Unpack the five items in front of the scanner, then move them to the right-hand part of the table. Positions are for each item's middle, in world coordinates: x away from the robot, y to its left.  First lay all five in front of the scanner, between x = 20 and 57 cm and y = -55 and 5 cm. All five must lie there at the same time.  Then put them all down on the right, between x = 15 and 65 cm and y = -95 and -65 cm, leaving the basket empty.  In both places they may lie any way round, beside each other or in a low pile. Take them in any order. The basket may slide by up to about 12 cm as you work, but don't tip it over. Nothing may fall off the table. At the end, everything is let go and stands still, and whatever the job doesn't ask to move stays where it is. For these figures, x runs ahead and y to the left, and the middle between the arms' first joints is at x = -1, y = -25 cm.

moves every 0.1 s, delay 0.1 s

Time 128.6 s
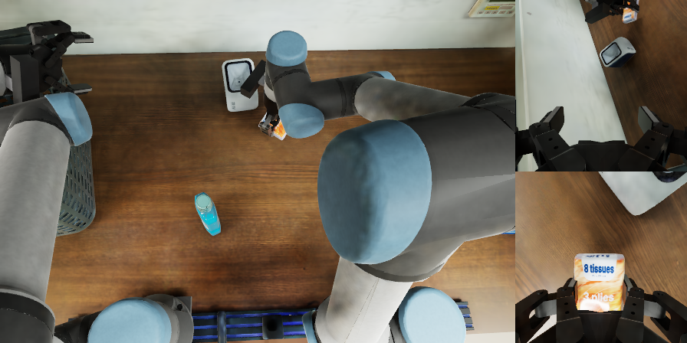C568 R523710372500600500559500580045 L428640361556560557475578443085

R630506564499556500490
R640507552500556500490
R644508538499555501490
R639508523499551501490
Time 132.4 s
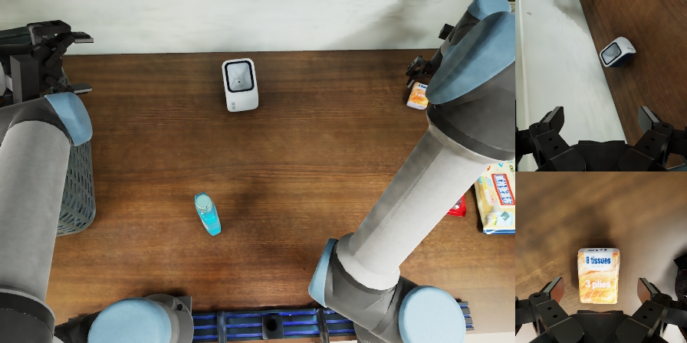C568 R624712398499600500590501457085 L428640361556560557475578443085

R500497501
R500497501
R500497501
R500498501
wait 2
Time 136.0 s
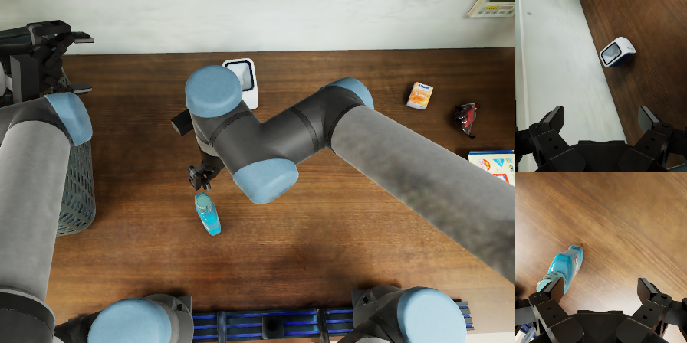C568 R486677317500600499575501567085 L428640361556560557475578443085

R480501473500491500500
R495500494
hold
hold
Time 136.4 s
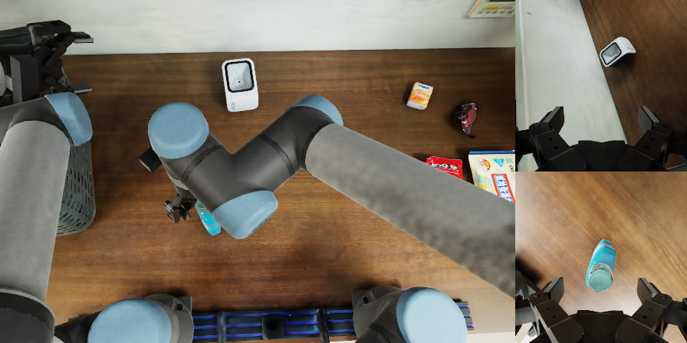C568 R478678307500600499566501575085 L428640361556560557475578443085

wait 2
R500505500
R500511500
R500516500501500499500
R500515500
R501514499
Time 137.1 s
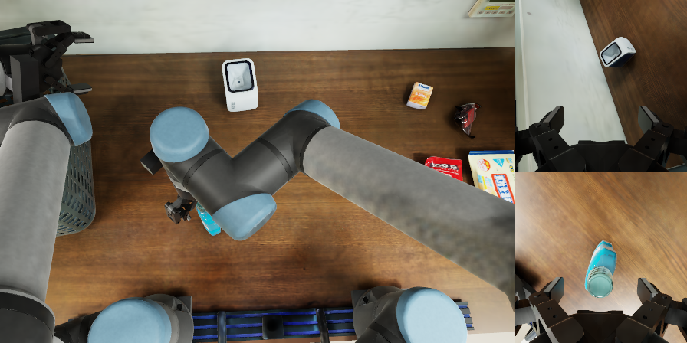C568 R478681307500600500566500575085 L428640361556560557475578443085

R501513498
R501512498
R500509499
R501505499500500500460
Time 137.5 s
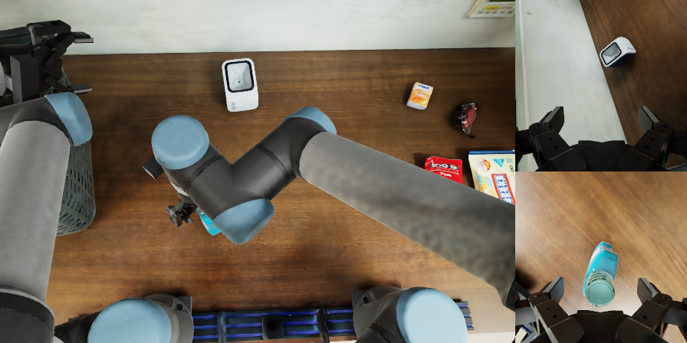C568 R478685307500600501566499575085 L428640361556560557475578443085

R501502499500500500460
R501501498500500500460
R500500499500501500460
R500500499500501500460
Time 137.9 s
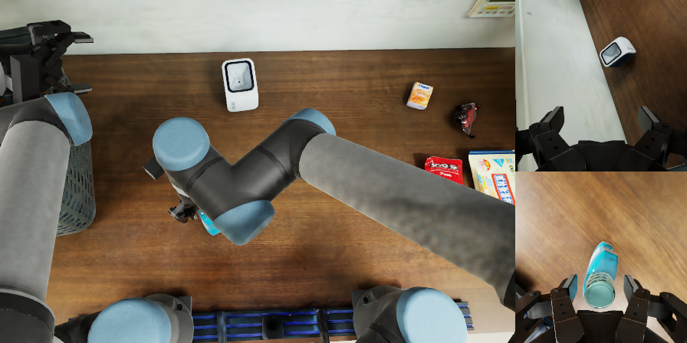C568 R478686307500600501566499575048 L428640361556560557475578443085

R500500499500500500460
R500500499500500500470
R500500499500500500470
R500494499500500500470
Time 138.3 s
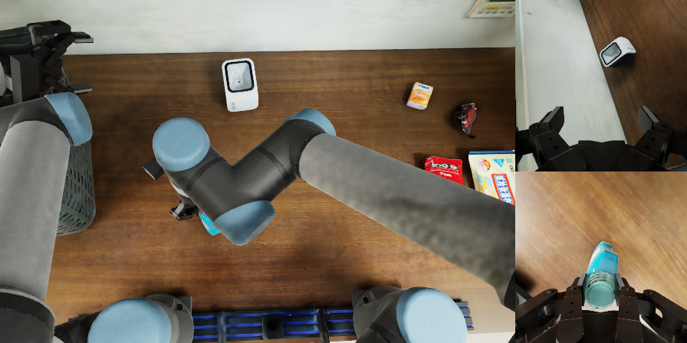C568 R478686307500600501567499575030 L428640361556560557475578443085

R500488499
R500483500
R500482501
R499482501
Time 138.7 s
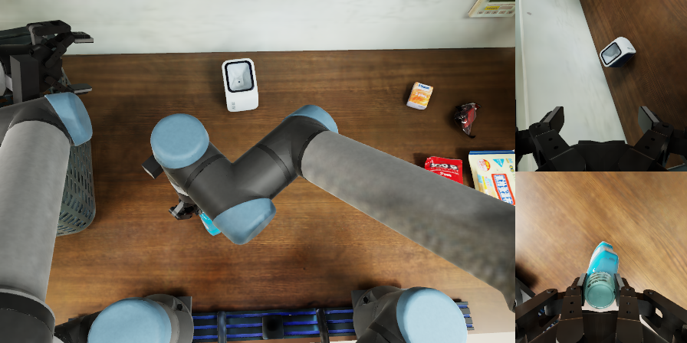C568 R478682306500600500567499575030 L428640361556560557475578443085

R499488501
R499494502
R499497502
R499498501
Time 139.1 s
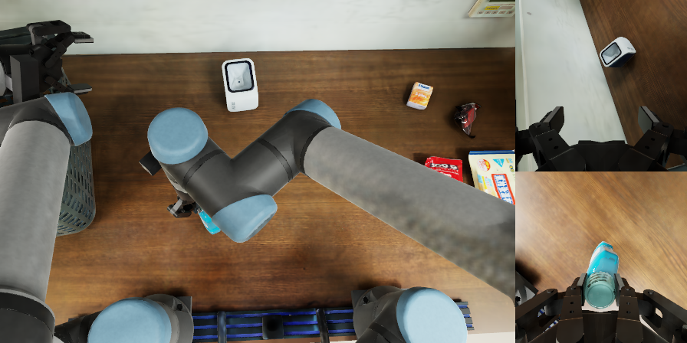C568 R478679306500600500566499575030 L428640361556560557475578443085

R499498501
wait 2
R501499505500501500490
R507499516500504500490
R516500532500508500490
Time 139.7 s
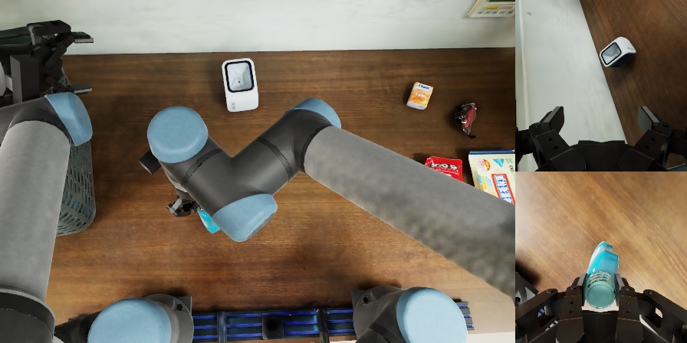C568 R478678308500600501567499574030 L428640361556560557475578443085

R528501548500513500490
R539501561500517500490
R552501572500520500490
R565501578500523500490
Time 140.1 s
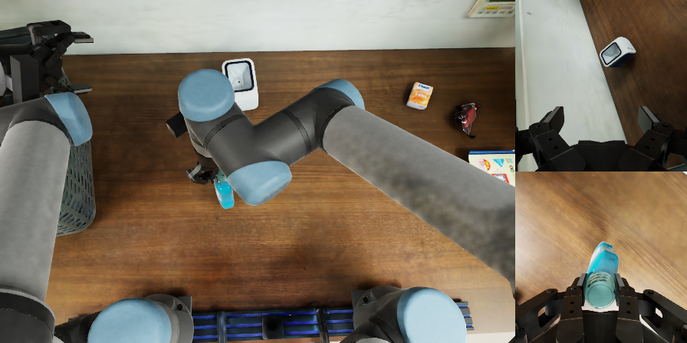C568 R489678325500600501578499562030 L428640361556560557475578443085

R579502581499525500490
R592502579499527500490
R605503574500528500490
R615503565500529500490
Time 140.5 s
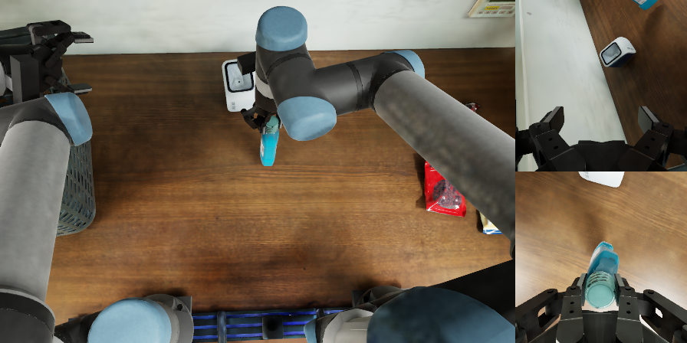C568 R518679354500600500594500534030 L428640361556560557475578443085

R623503554500529500490
R627502542499529500490
R628503528500528500490
R624503516500527500490
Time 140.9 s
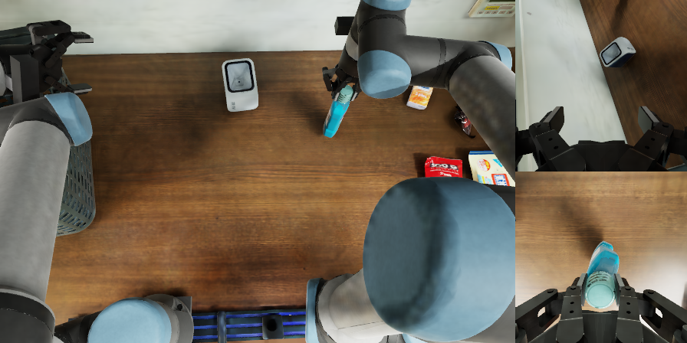C568 R562679373500600500600500498030 L428640361556560557475578443085

R617503504500524500490
R606503496499522500490
R593503490499519500490
R575503487500516500490
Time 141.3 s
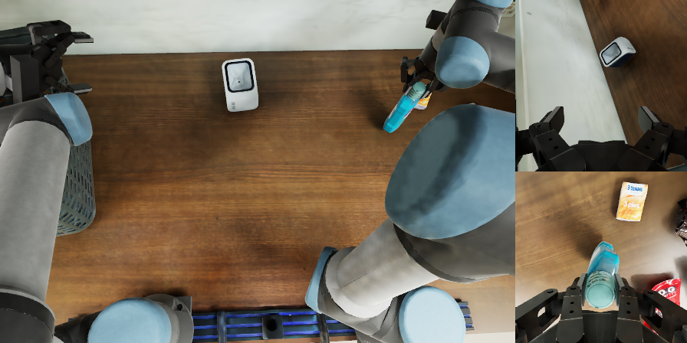C568 R604680374501600500595499468030 L428640361556560557475578443085

R556502488500512500490
R534502491500507500490
R515502496499503500490
R504502498
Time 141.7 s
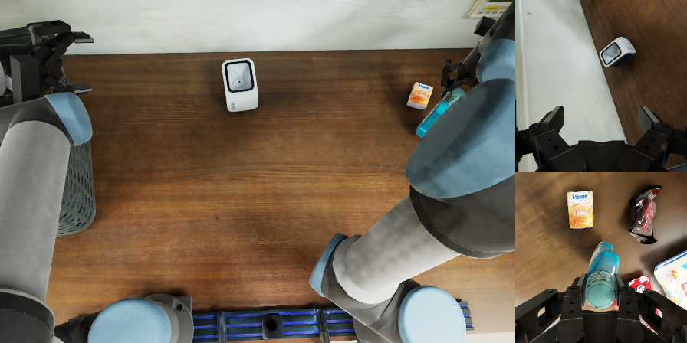C568 R622680371501600500590499456030 L428640361556560557475578443085

R501502500
R501502500
R501502500
hold
hold
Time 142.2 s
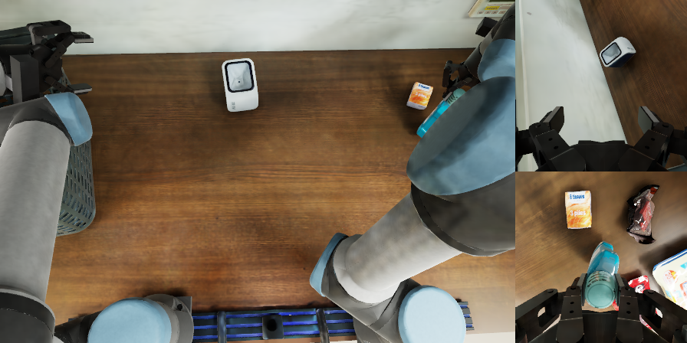C568 R623680371501600500589499455030 L428640361556560557475578443085

hold
R500506499
R500511499
R500514499
R501513500
R500510499
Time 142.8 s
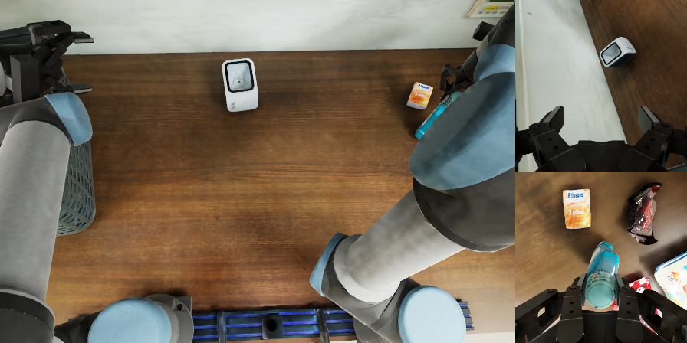C568 R623683371501600500589499455030 L428640361556560557475578443085

R500506499500500500540
R499502499500500500540
R500501499500500500540
R500501499500500501540
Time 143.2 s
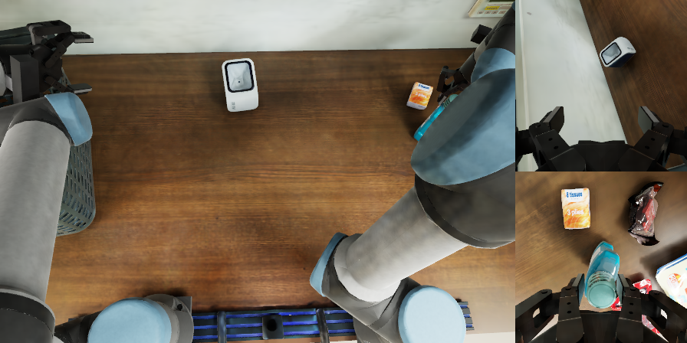C568 R623685371501600500589499455044 L428640361556560557475578443085

R500501499500500501535
R499500500500500500523
R499494500500500500512
R499488500
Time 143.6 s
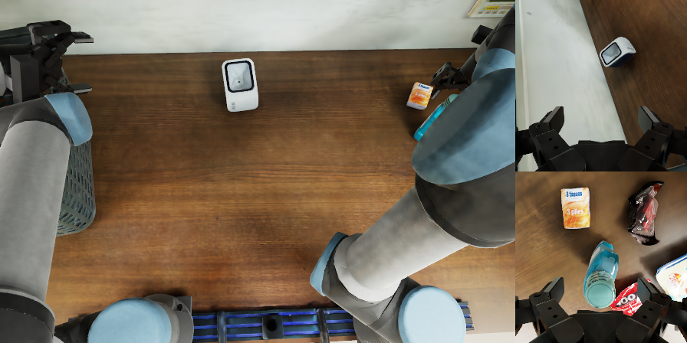C568 R623685371501600500589499455084 L428640361556560557475578443085

R500483500
R500482500
R500481501
R500483501
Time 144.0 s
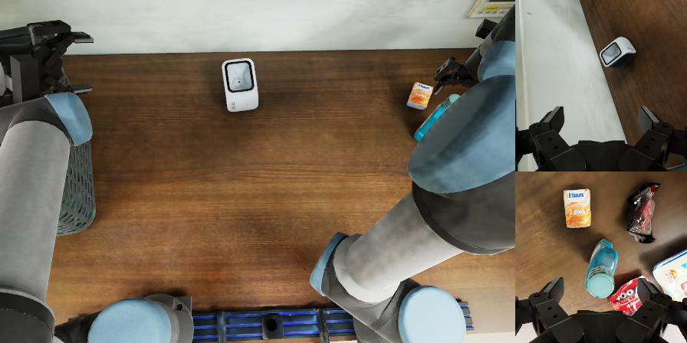C568 R623680370500600500589499455085 L428640361556560557475578443085

R500489501
R500495501
R500497501
R500497501
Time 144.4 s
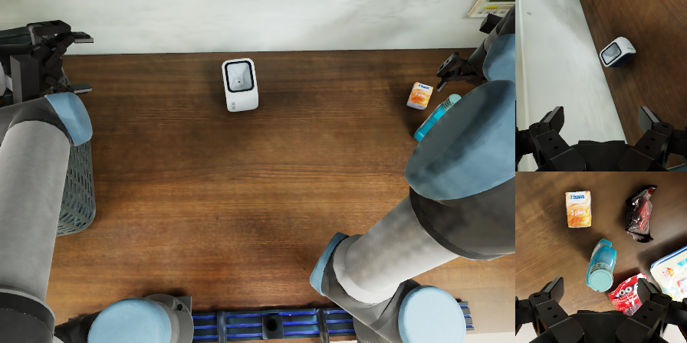C568 R623677370500600500589500455085 L428640361556560557475578443085

R500498500
R500498501
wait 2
R501487497
R502460491
R502436484
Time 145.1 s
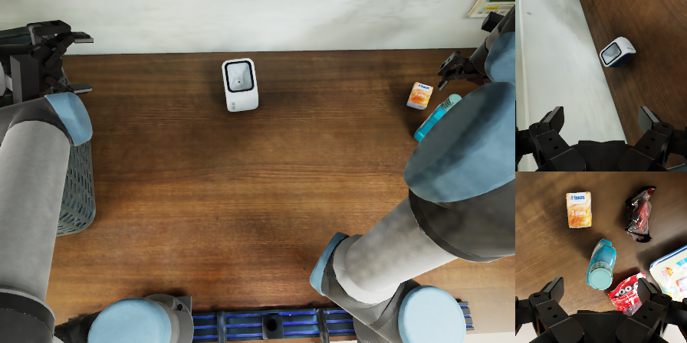C568 R623674370500600500589500455085 L428640361556560557475578443085

R500440484
R500467490
R500490497
hold
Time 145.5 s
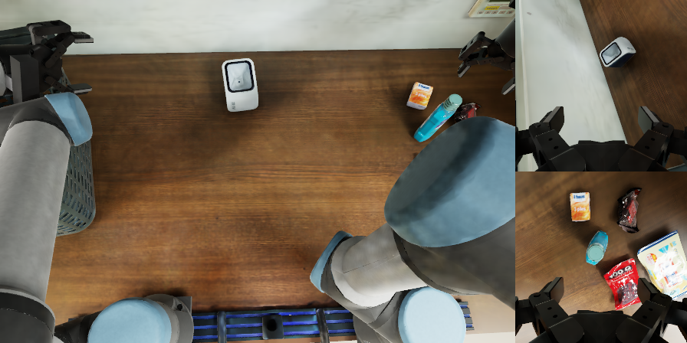C568 R623657365500600500589500455085 L428640361556560557475578443085

hold
hold
hold
hold
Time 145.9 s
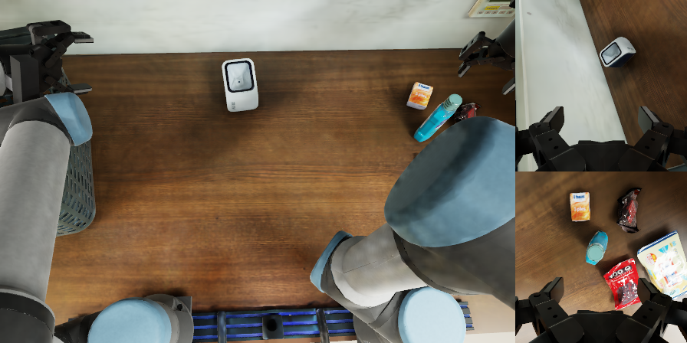C568 R623657365500600500589500455085 L428640361556560557475578443085

hold
hold
hold
hold
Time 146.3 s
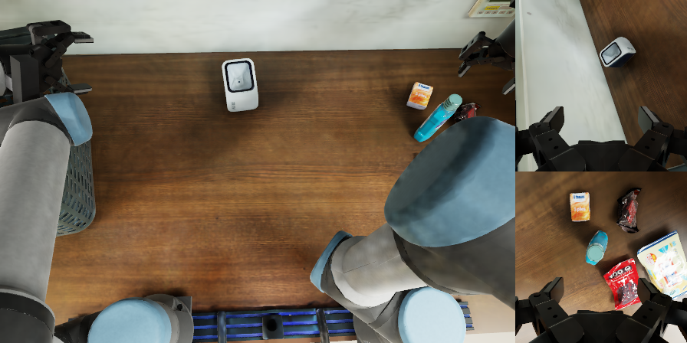C568 R623657365500600500589500455085 L428640361556560557475578443085

hold
hold
hold
hold
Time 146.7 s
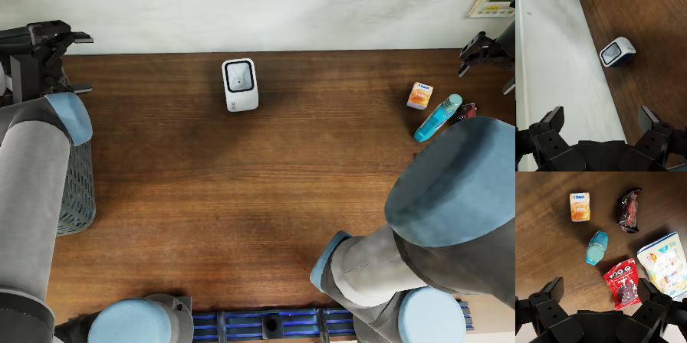C568 R623657365500600500589500455085 L428640361556560557475578443085

done
